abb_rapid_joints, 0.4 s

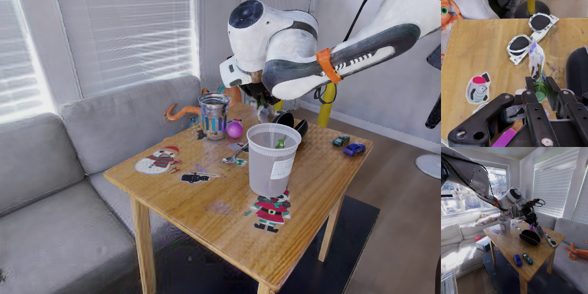R joints 5 16 -5 -99 -43 117 -68, 669 -145 106, 15 -62 -77, -99 -3 -16, 19. Camera 328 593 433, 48 -71 -52, -83 -56 1
MoveAbsJ [4.6,15.7,-5.3,-98.9,-43.3,117.1,-68.2], vmax, fine, tool0;
g_MoveTo 19.2;

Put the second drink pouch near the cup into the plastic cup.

MoveAbsJ [5.3,14.5,-6.2,-100.9,-43.8,118.6,-67.2], vmax, fine, tool0;
g_MoveTo 0.0;
